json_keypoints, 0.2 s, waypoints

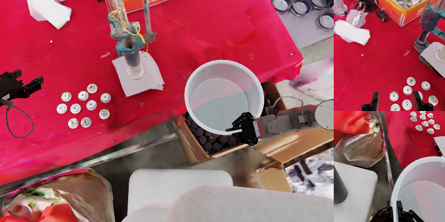R 276 -109 105, -6 77 -64, 97 21 16, 6. L 382 419 221, 71 -25 -65, -29 -95 5, 56. Camera 107 64 879, 28 1 -96, 2 -100 0
{"right": {"points": [283.0, -201.8, 180.8, 263.1, -112.1, 102.5, 288.2, -106.7, 106.6]}, "left": {"points": [296.3, 449.6, 299.3, 370.8, 382.8, 222.8, 393.2, 455.8, 219.1]}}

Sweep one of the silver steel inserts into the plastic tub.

{"right": {"points": [269.9, -204.4, 178.6, 249.8, -114.7, 100.9, 269.0, -109.8, 104.0]}, "left": {"points": [298.5, 446.2, 295.7, 372.4, 379.9, 218.2, 394.1, 453.0, 214.1]}}
